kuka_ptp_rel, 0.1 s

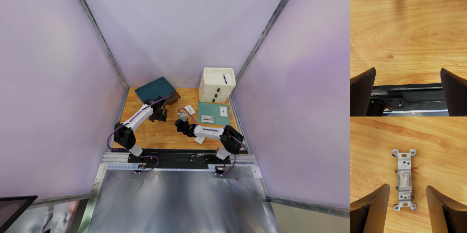R joints 58 92 53 -13 30 33, 257 -22 72, 71 18 -69, 26 -97 1, 50. L joints -28 92 80 -65 -6 -23, 272 168 145, 24 -2 -97, -7 -100 0, 85. Camera -158 25 954, 50 1 -86, 2 -100 0

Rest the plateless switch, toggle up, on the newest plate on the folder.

R: PTP_REL {A1 -0.06, A2 1.42, A3 -0.72, A4 1.98, A5 -0.04, A6 -0.05}
R: GRIP(49.9)
L: GRIP(85.4)
